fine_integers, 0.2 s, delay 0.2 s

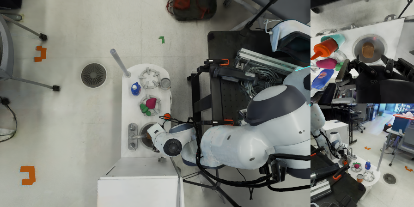R 582 230 51, 20 -5 -98, 12 99 -3, 83. Camera 581 166 1035, 0 -13 -99, -100 -3 0
58196,22950,5074,1736,29276,-570,8253

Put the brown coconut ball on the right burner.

59649,22671,285,512,29322,-613,8219
